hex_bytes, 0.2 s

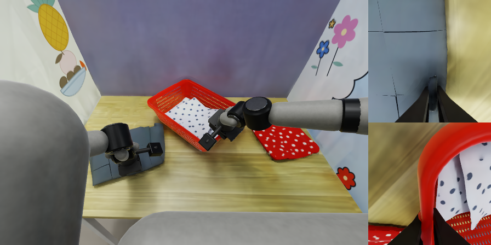R 138 504 433, 3 95 31, -70 -20 69, 10. L -181 568 329, -6 99 13, 36 14 -92, 9. Base. Camera 595, 0 71 70, 100 0 0

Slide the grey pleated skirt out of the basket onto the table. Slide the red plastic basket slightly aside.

800800800800800800FFF7A197F7C67A282087BFFF800800800
